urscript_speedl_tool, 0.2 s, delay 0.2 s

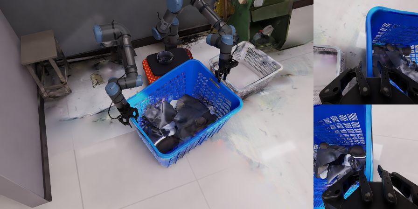R -166 1300 748, 37 88 -29, -81 15 -57, 45. L 456 1253 1079, 4 94 -35, -82 -17 -55, 53. Camera 1650, -1 82 57, 100 1 0

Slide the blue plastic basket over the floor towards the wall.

speedl(in_tool([0.001, -0.001, 0.001, 0.00, 0.00, 0.00]), a=5) # right
rq_move(124) # right
speedl(in_tool([-0.001, 0.003, 0.032, 0.00, 0.00, 0.00]), a=5) # left
rq_move(125) # left
